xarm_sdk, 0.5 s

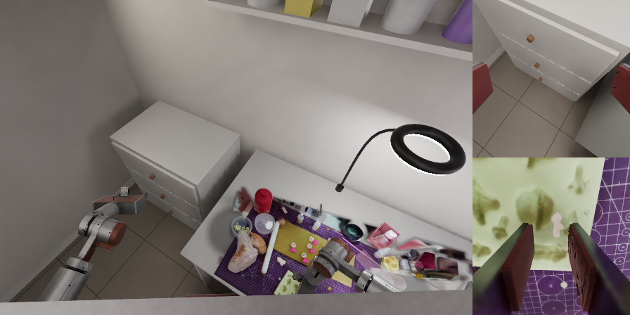R 231 -262 33, -1 0 -100, 80 -60 0, 23. L 549 416 236, 72 0 -69, -1 -100 -1, 84. Base. Camera 63 -2 1053, 64 -1 -77, -2 -100 -1
right.set_servo_cartesian([230.9, -262.1, 33.2, -179.8, 0.4, 52.9])
right.set_gripper_position(231)
left.set_servo_cartesian([549.3, 415.8, 236.2, -179.0, -46.3, -1.4])
left.set_gripper_position(850)
base.move(0.0, 0.0, 0.0)

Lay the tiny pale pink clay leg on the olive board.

right.set_servo_cartesian([235.5, -262.8, 31.3, -179.9, 0.5, 52.8])
right.set_gripper_position(218)
left.set_servo_cartesian([549.3, 415.7, 236.2, -178.9, -46.3, -1.4])
base.move(-0.1, 0.1, 0.0)
